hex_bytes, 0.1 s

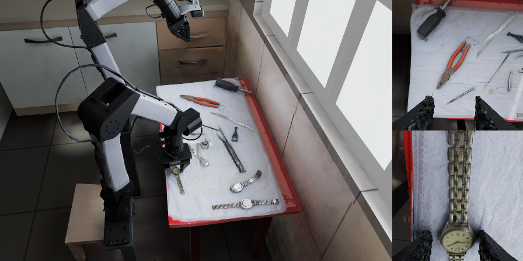R -65 871 699, 0 100 -1, 96 0 28, 41. L -29 571 1069, 47 88 7, 17 -1 -99, 37. Camera 884, 0 70 72, 100 -1 0

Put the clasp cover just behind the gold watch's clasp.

7D280677381480C81E8D87B183B87F7D17C28929D3
